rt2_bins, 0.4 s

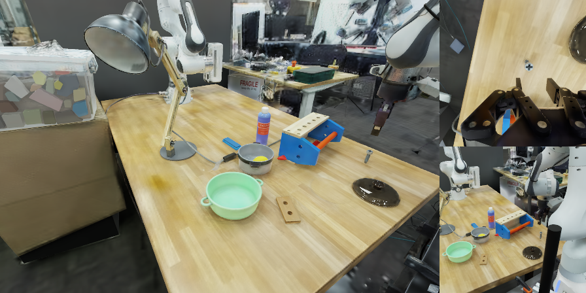R 432 -228 132, 1 1 -100, -22 98 0, 44. Camera 228 597 449, 69 -52 -50, -60 -80 0

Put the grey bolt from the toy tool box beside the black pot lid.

0 128 128 132 127 128 127 128
